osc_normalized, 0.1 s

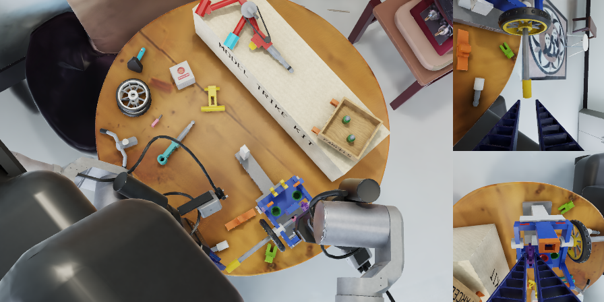R 332 -99 159, 1 9 -100, -99 10 0, 13. L 134 -49 129, 26 -71 -65, -10 -69 71, 25. Camera 166 -33 1312, 11 12 -99, 74 -67 0

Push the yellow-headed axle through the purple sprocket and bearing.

[-0.002, 0.002, -0.032, 0.000, 0.000, 0.000, 1.00, 0.000, 0.000, 0.000, 0.000, 0.000, 0.000, 0.53]
